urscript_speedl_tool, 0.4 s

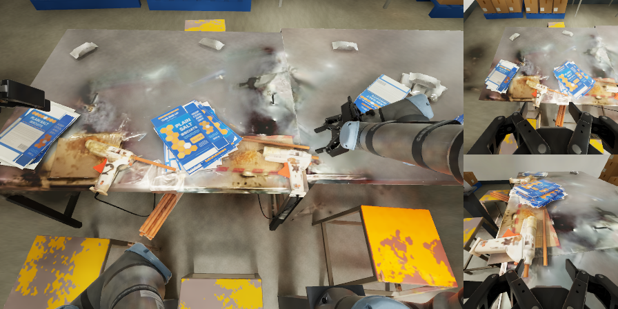R 311 681 463, -70 71 10, 15 0 99, 88. L -383 324 294, -1 87 49, 100 0 3, 88. Camera 744, 1 86 51, 100 -1 0

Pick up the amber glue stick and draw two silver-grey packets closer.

speedl(in_tool([-0.018, 0.004, 0.031, 0.00, 0.00, 0.00]), a=5) # right
rq_move(154) # right
speedl(in_tool([0.000, 0.000, 0.000, 0.00, 0.00, 0.00]), a=5) # left
rq_move(0) # left
